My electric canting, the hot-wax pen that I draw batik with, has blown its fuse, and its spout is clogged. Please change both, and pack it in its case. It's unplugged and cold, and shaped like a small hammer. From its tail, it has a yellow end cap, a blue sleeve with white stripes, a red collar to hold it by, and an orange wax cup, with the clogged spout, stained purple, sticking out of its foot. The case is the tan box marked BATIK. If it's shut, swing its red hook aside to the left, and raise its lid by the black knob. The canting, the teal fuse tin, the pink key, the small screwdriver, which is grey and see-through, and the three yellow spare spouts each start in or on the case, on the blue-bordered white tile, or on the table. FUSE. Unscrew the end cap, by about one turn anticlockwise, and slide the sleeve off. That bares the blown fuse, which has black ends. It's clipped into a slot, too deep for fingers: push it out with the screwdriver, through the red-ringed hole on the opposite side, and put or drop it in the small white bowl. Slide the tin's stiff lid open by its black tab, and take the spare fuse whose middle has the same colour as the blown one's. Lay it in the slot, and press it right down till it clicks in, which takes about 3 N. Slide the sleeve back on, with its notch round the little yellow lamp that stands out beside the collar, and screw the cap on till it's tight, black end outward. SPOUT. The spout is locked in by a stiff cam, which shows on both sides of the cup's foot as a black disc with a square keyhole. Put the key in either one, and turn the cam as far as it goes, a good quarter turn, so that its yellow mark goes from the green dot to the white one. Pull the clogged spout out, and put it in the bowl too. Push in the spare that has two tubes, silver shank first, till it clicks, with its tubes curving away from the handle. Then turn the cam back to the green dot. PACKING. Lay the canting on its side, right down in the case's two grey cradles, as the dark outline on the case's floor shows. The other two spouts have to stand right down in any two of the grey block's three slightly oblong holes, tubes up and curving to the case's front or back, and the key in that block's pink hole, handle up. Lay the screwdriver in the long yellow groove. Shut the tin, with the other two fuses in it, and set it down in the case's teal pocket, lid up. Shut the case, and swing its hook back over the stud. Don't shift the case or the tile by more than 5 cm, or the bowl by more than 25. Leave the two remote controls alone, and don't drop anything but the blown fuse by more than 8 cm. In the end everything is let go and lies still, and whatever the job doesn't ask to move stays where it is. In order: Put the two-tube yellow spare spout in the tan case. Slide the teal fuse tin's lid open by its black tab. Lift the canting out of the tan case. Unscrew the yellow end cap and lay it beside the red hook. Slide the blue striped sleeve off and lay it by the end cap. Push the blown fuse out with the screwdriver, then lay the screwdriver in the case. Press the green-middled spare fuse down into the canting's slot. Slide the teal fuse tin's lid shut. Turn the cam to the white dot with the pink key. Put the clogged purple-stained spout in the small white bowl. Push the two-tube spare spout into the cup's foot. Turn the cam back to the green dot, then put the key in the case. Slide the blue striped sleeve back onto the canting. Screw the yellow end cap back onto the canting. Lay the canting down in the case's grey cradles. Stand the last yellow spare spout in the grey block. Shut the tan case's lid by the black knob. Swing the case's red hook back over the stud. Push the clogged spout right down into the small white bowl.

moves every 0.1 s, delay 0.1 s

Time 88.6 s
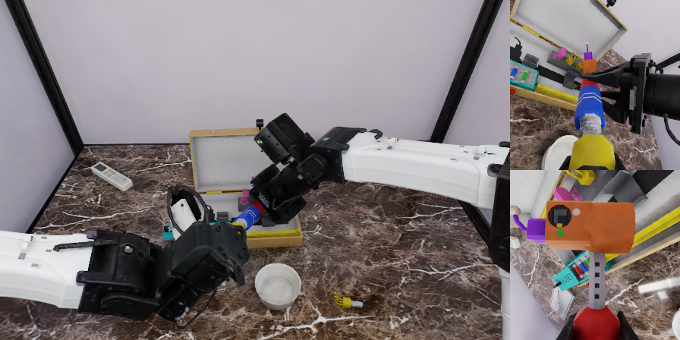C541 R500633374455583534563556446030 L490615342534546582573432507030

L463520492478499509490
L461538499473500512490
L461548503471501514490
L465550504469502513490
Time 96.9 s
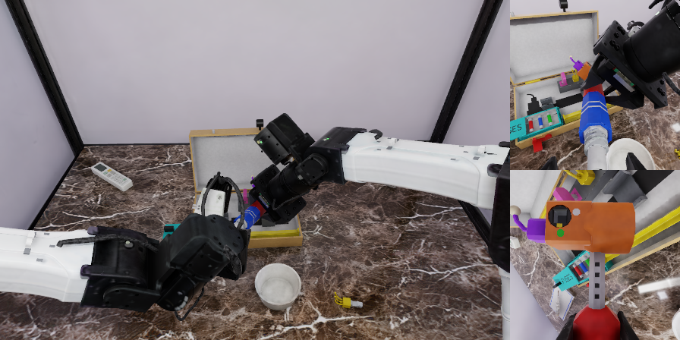C541 R500633374455583534563556446030 L490617347534545583594490467054

hold
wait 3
L501503504500499501500
L504505508500498502500
L506507512
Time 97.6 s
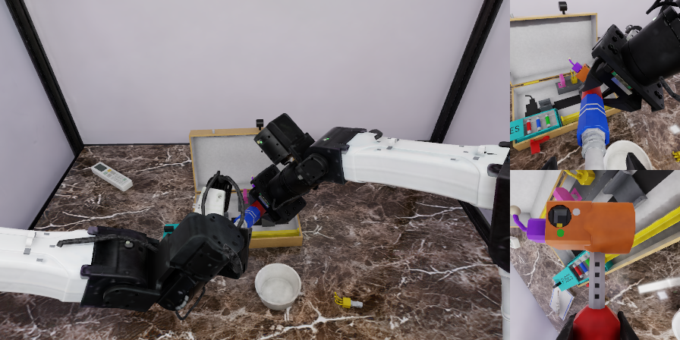C541 R500633374455583534563556446030 L491618348534545583594490467054

L508506515
L509500515
L510494513501500496500
L511492511501500496500
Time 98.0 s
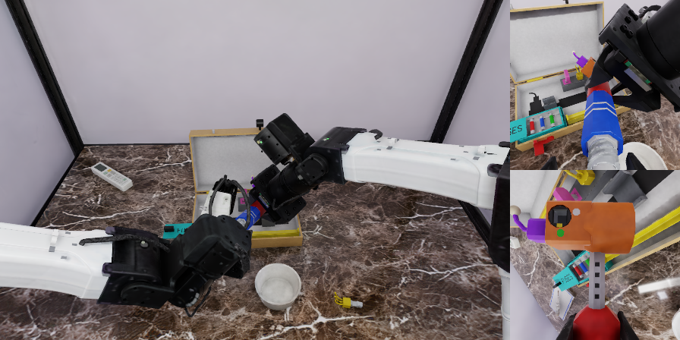C541 R500633374455583534563556446030 L491622352530547583595494469054

L512492510500501496500
L512494510500501496500
L511495510500501496500
L510494508501501497500
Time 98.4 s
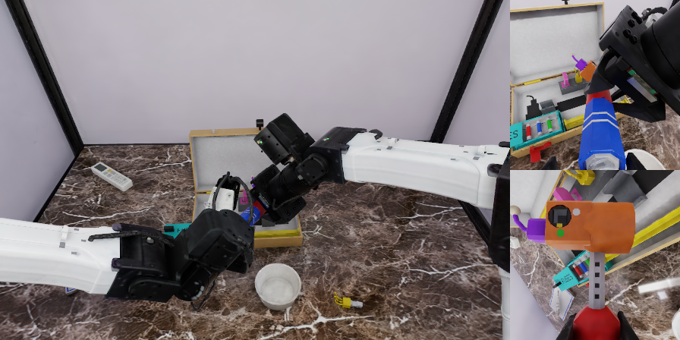C541 R500633374455583534563556446030 L492623354530547583595493470054

L509492505501501497500
L508491503501501497500
L507490503500501497500
L507491502500501497500
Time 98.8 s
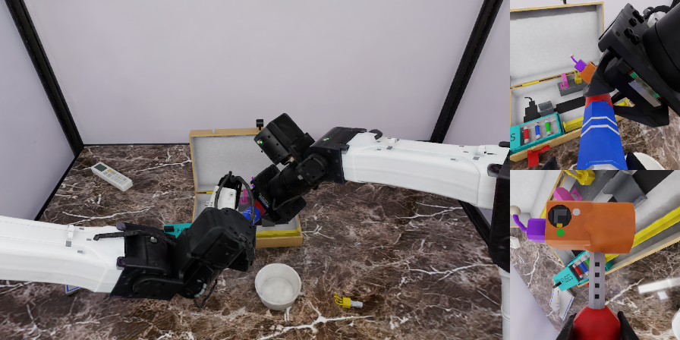C541 R500633374455583534563556446030 L492624355531546583595493469054

L507491502500500497500
L506492502
L503496501
hold
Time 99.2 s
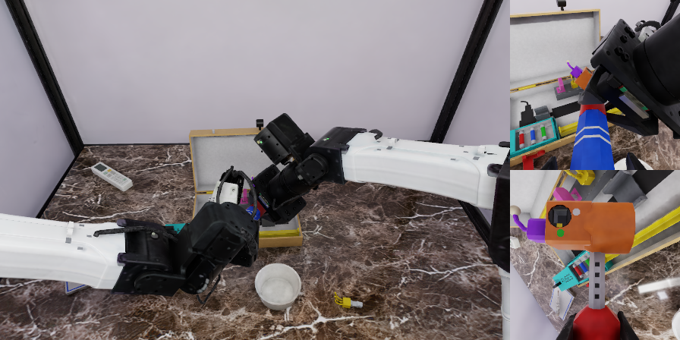C541 R500633374455583534563556446030 L494621356532545583594490469054

L499502500
L499502500
L499502500
L499502500
L499502500
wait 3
L499501500500500500469
L499500500500500500469
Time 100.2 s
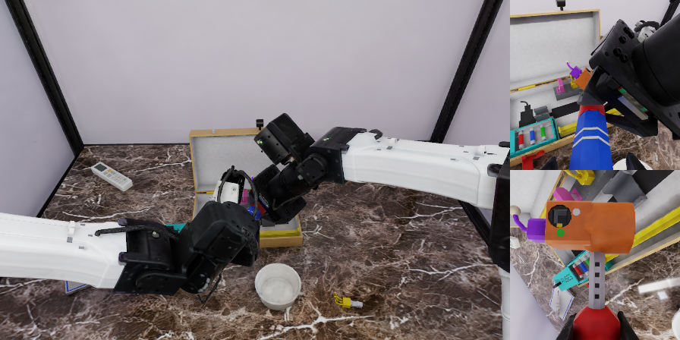C541 R500633374455583534563556446030 L494621356532545583595491469044

L499500500500500500480
L499500500500500500494
L499500500500500500495
L500500499500500500495
L500500499500500500505
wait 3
L499499495
L499497491500501500500
L498495488
